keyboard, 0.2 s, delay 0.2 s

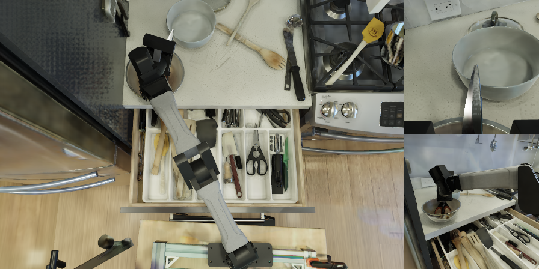R -127 957 496, 19 45 87, 96 12 -27, 21. Camera 1022, 1 97 23, 100 -1 0

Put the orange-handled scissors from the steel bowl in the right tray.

> d1 r20 s1 i2 j1 x20
